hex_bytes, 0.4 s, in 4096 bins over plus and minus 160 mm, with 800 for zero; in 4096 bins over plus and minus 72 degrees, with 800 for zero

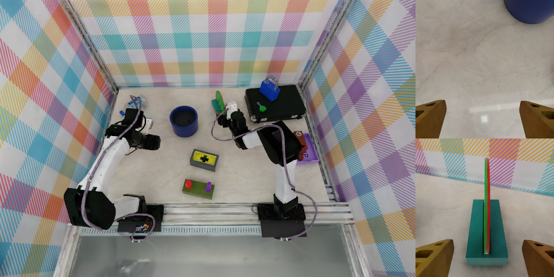R 83 871 663, -29 30 91, 95 -1 30, 63. L -275 798 440, 4 93 37, 99 0 -12, 69. Camera 967, -1 87 50, 100 1 0

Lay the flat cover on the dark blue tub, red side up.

80B80389680080080050780080080080080080042E
